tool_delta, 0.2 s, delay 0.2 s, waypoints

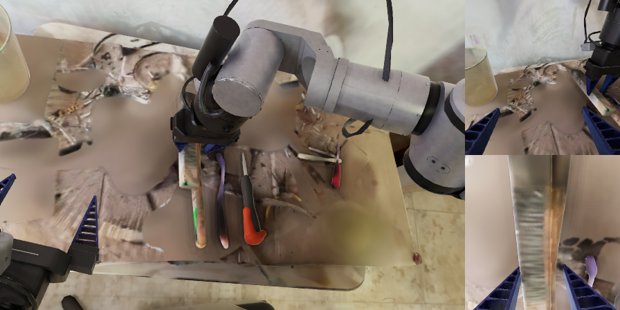R 80 654 228, -16 99 -1, 98 16 7, 50. L -123 491 96, 21 28 94, 97 2 -22, 103. Camera 694, 23 92 31, 97 -24 0

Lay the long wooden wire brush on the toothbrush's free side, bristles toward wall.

R500502512500500500459
